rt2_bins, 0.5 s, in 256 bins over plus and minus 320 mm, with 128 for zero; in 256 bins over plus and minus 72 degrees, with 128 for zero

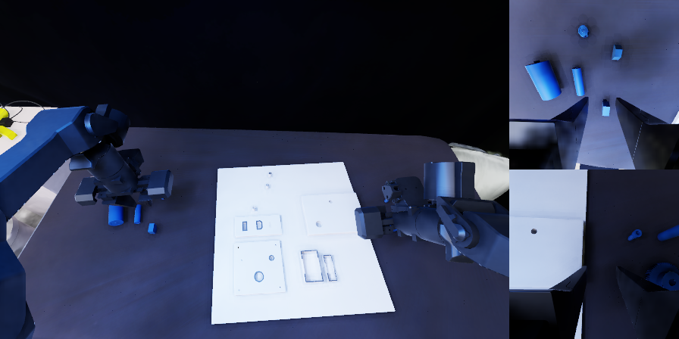R 379 -277 57, 46 0 -89, 9 -99 5, 35. L 399 302 72, -7 -1 -100, 11 -99 0, 32. Camera 186 22 548, 55 2 -84, 1 -100 -1

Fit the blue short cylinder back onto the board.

0 124 113 123 131 133 104 153 128 128 128 128 128 128 159
